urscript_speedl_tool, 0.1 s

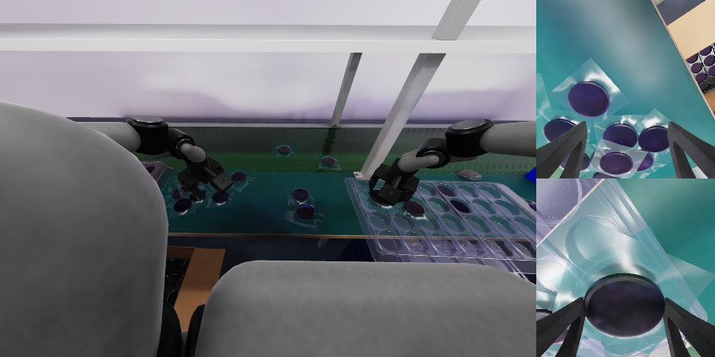R 366 429 346, 0 100 1, -76 -1 64, 62. L -187 407 349, -1 100 -1, -59 -1 -81, 65. Base. Camera 527, 0 71 70, 100 0 0

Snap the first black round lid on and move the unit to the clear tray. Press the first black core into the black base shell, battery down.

speedl(in_tool([-0.078, -0.127, 0.056, 0.02, 0.04, -0.02]), a=5) # right
rq_move(109) # right
speedl(in_tool([0.000, 0.000, 0.000, 0.00, 0.00, 0.00]), a=5) # left
rq_move(69) # left
set_base([0.000, 0.000, 0.00])
